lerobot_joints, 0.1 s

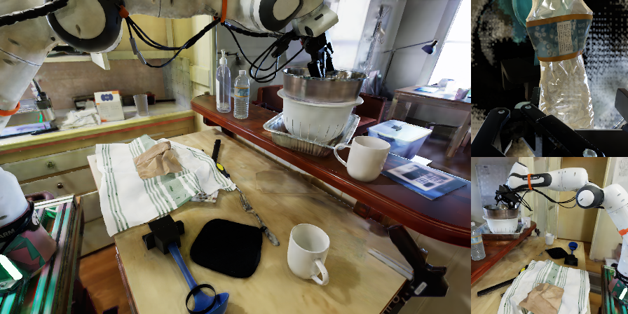R joints 2 40 -7 -56 7 131 55, 883 -32 372, 58 -1 -82, 71 49 50, 79. Camera 291 -580 483, 40 79 -47, 90 -44 3
{"j1.pos": 1.9, "j2.pos": 39.6, "j3.pos": -7.2, "j4.pos": -55.5, "j5.pos": 6.9, "j6.pos": 130.9, "j7.pos": 55.5, "grip.pos": 90}

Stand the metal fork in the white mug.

{"j1.pos": 2.2, "j2.pos": 31.5, "j3.pos": -7.3, "j4.pos": -61.8, "j5.pos": 7.3, "j6.pos": 130.9, "j7.pos": 55.7, "grip.pos": 59}
